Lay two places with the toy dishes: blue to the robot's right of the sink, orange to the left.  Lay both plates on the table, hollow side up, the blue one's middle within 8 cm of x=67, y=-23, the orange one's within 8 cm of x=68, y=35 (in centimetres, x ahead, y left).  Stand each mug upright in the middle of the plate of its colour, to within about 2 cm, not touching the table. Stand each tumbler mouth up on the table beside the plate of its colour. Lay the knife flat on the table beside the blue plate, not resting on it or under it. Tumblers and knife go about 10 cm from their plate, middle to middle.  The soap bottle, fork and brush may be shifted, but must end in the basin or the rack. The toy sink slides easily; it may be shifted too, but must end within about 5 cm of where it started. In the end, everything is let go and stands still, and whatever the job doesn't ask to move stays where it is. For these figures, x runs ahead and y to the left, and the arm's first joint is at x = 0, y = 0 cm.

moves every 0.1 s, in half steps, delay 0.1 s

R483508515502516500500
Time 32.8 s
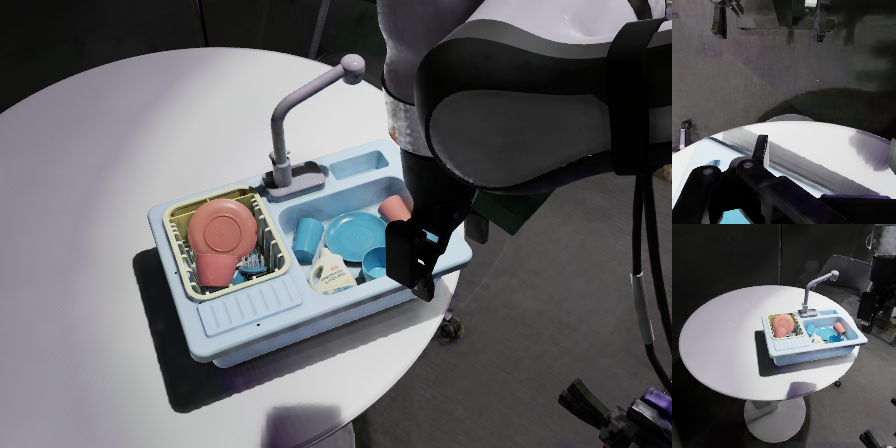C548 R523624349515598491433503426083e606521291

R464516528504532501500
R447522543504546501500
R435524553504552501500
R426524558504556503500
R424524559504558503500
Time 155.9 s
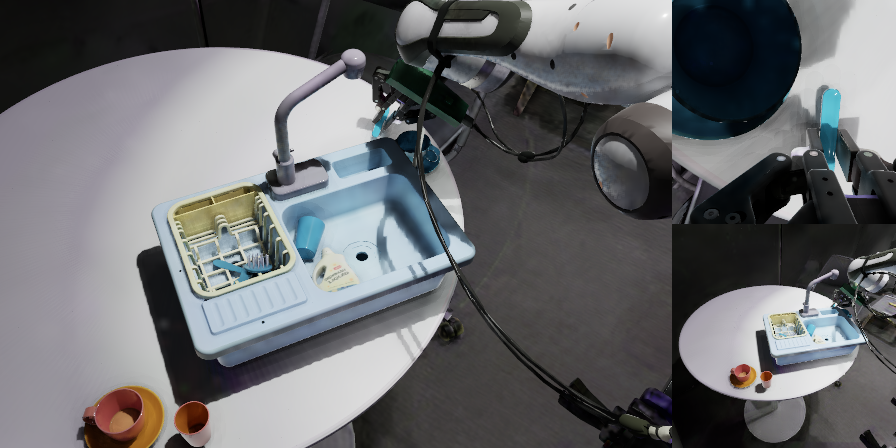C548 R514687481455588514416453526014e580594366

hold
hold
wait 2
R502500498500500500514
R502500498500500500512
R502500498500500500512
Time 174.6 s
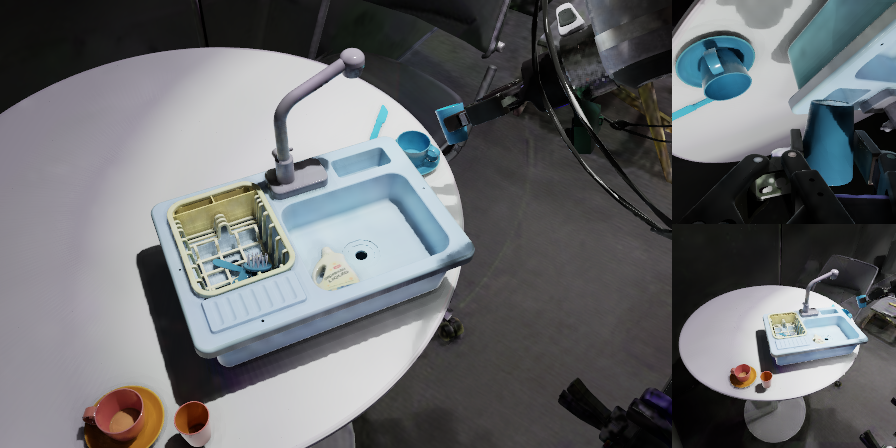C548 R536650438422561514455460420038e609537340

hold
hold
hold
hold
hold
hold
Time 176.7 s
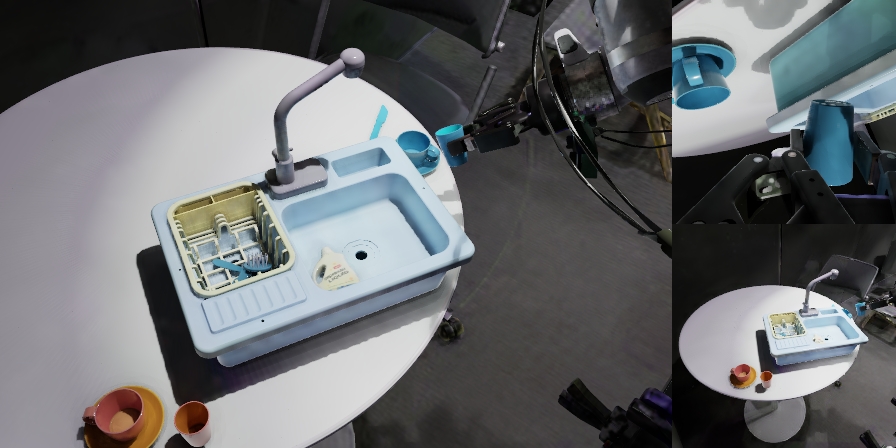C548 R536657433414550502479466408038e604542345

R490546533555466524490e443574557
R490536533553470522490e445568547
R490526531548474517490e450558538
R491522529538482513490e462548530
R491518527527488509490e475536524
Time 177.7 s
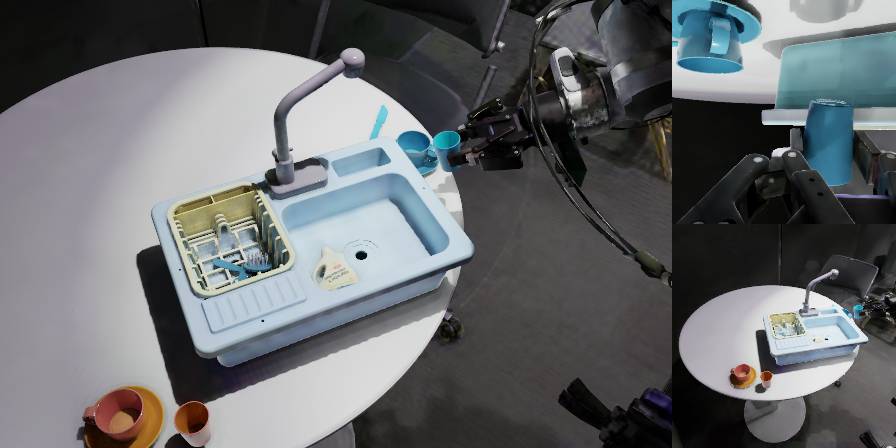C548 R535662436407538495504497400038e594552353

R496512509
R497506508
hold
R500496502
R502496498
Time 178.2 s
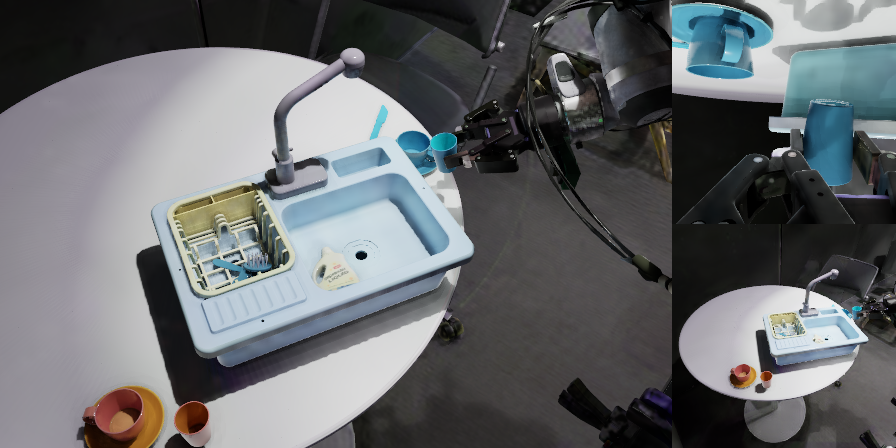C548 R535665437407537496505500400038e593555355

R503496496
R501498496
R501498496
R501498496
R501498496
R501498496
R501498496
R501498496
R501498496
R501498496
R501498496
R501498496
R501496496
R500496498
R500496498
hold
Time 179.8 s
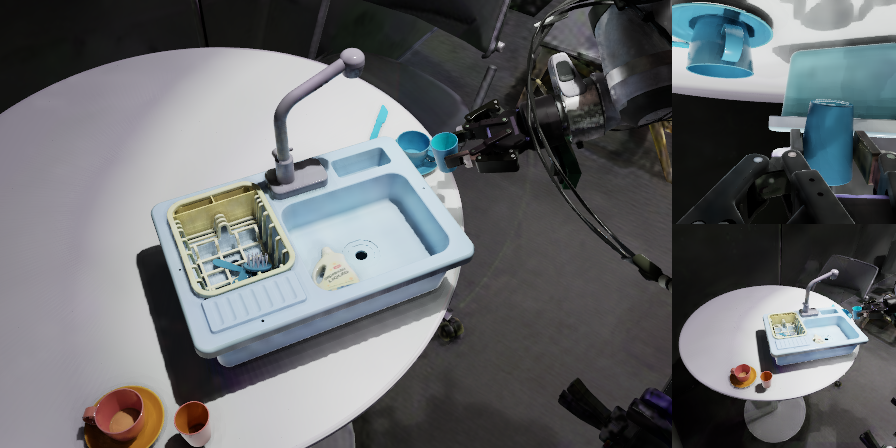C548 R535664437407537496504500400038e593554354

hold
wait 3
R494530501
R488552500
R486562501
R485572505
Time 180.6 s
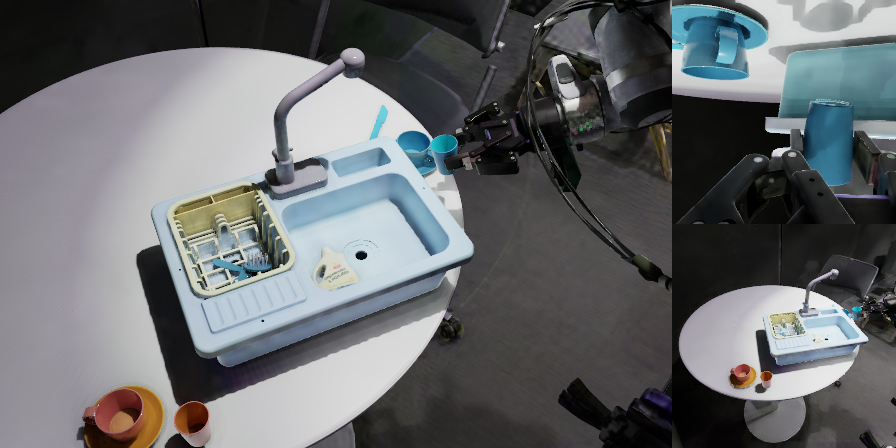C548 R535666436407536495505499400038e593555355

R485570514
R486564520
R487556524506500499490
R487546526506500499490
R489542526508500499490
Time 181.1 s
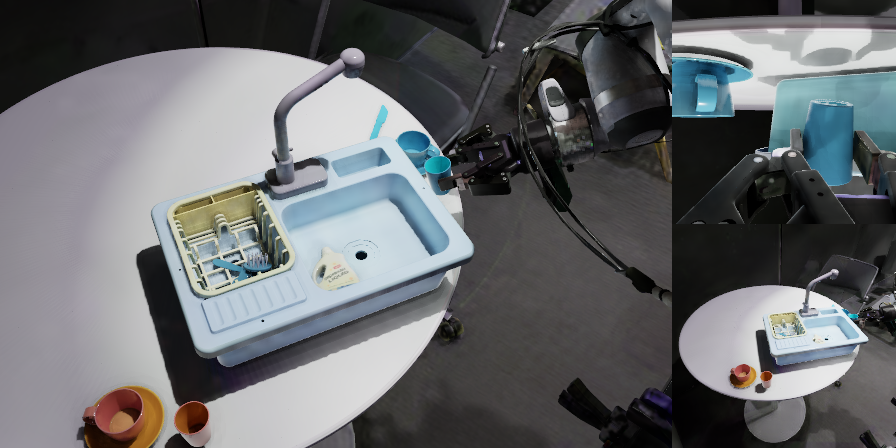C548 R533674434407536494505496400038e592559357

R491540525508500499490
R493540525508500499490
R494542523508500499490
R494540523508502499490
R494534523506502499490
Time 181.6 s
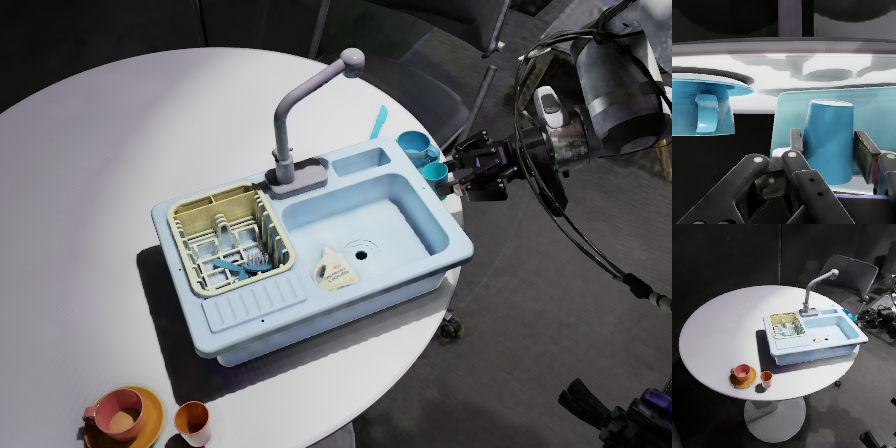C548 R533678434407536494505497400038e591562359

R494528523506502499490
R496524524506500499490
R495522526508500499490
R496522524508500499490
R494520519506500501490
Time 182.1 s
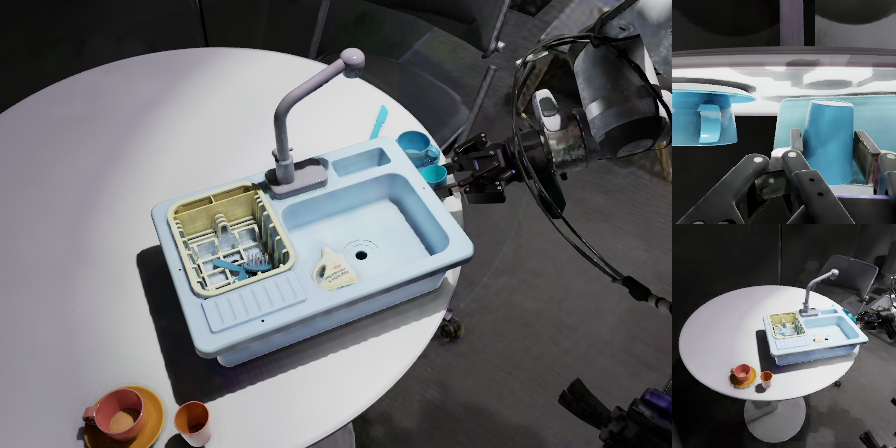C548 R533680435407537495505498400038e591563360

R497514514
R499508508
R503500505
R504500501
hold
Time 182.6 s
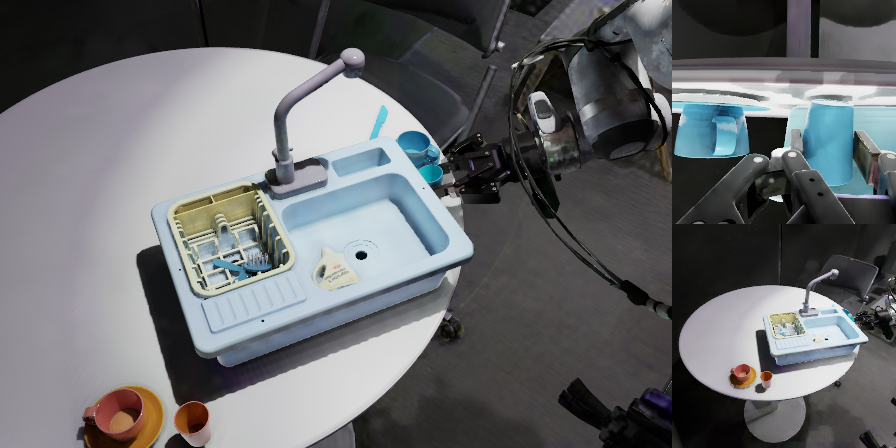C548 R532682437407536495505500400038e591566361

R501500496
R501500496
R501500496
R501500496
R501500496
R501500496
R501500496
R501500496
R501500496
R501500496
R501500496
R501500496
R501500496
R501500496
R501500496500500500525
R501500496500500500525
R501500496500500500526
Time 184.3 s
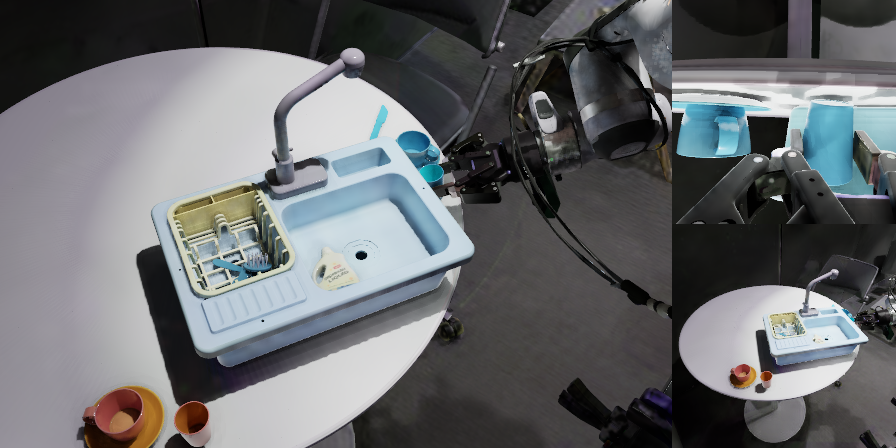C548 R532682437407536496505500400041e591566361

R500498498500500500520
R498494500500500500511
R498494502
R498494502
R498494502
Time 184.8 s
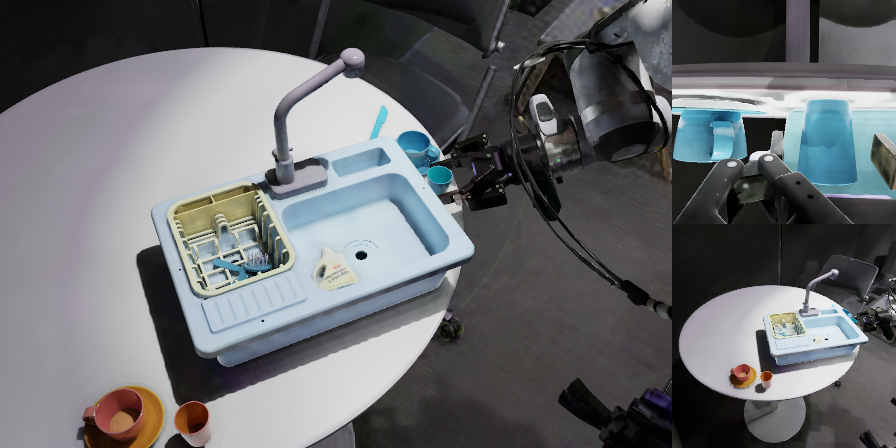C548 R532682437407536495505499400063e591566361

R498494502
R498494502
R498494502
R498494502
hold
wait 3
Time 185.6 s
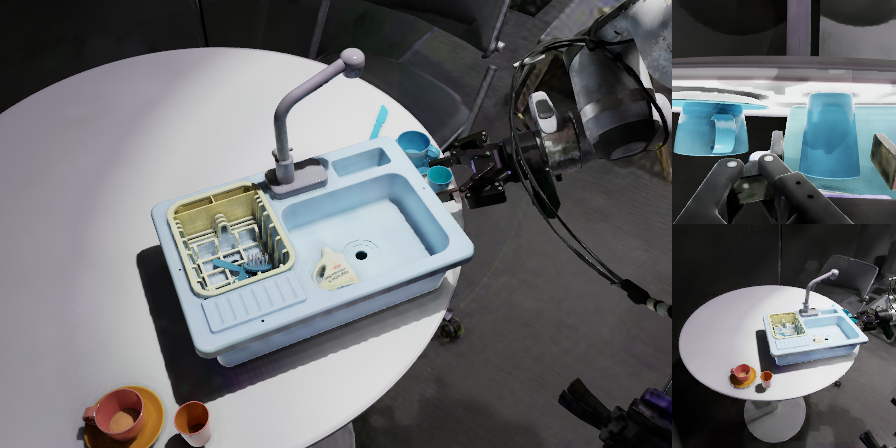C548 R532681437407536496505500400063e591565361

hold
R518480501
R534458502
R542424502
R547396498
R540368493
R533354488
R521390484
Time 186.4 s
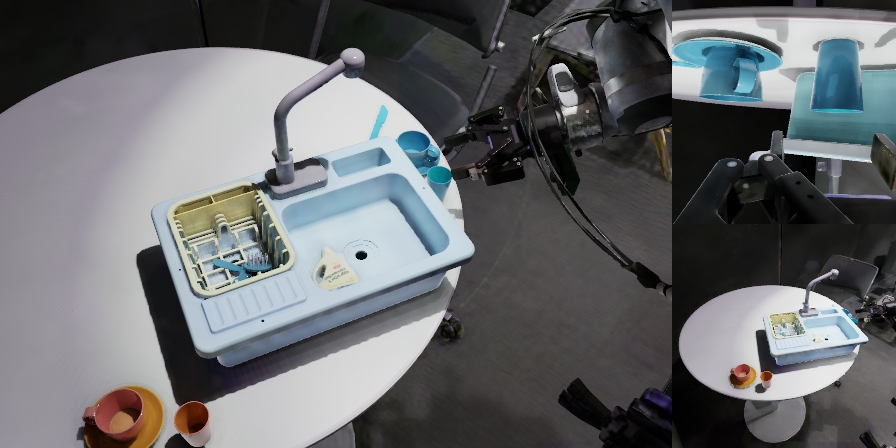C548 R537668440407537496505502400063e594558357

R514432480
R508472479
R506498481494500499500
R504506487494500499500
R504504491
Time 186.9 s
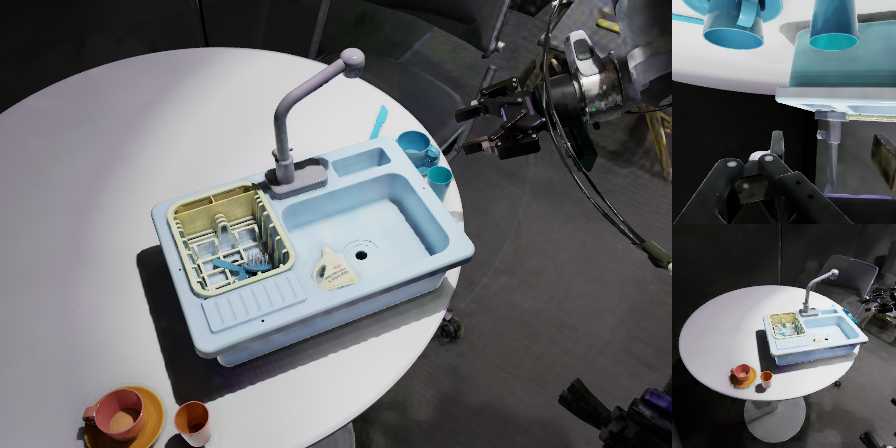C548 R539656438407537497504502400063e596550352

R503500494
R503498496
R502496498
hold
hold
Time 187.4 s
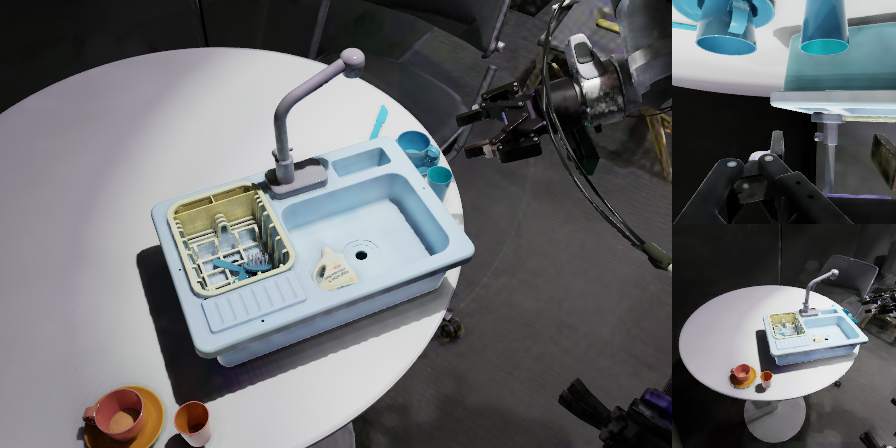C548 R539657437407537496504500400063e595550352

hold
hold
hold
hold
hold
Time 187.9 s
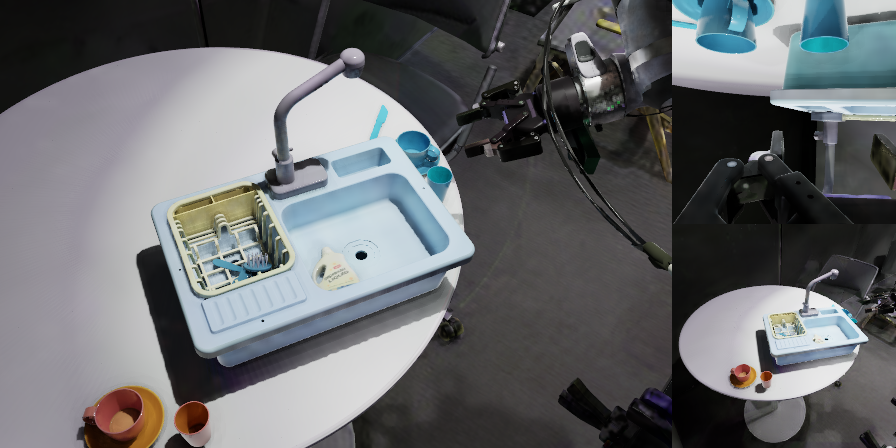C548 R540657437407537496505500400063e595550351

hold
hold
hold
hold
hold
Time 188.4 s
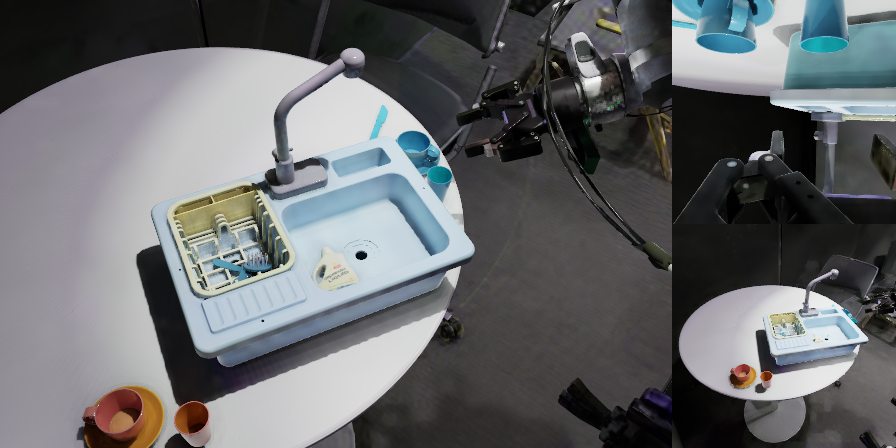C548 R540657437407537496505500400063e595550351

hold
hold
hold
hold
hold
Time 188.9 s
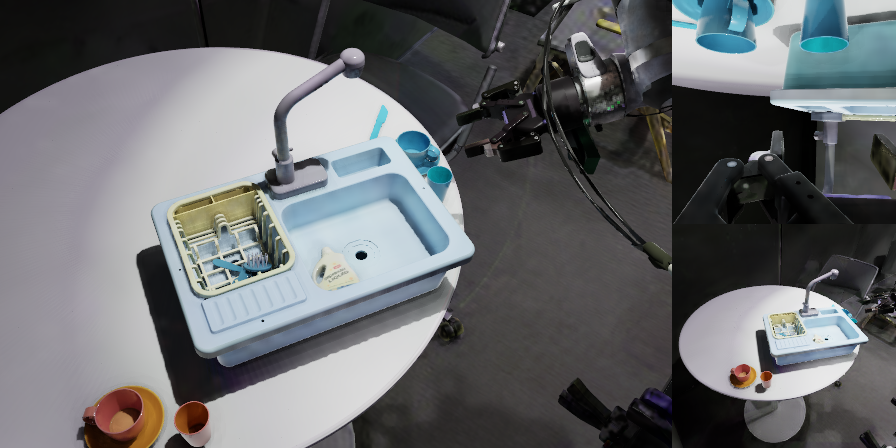C548 R540657437407537496505500400063e595550351

done
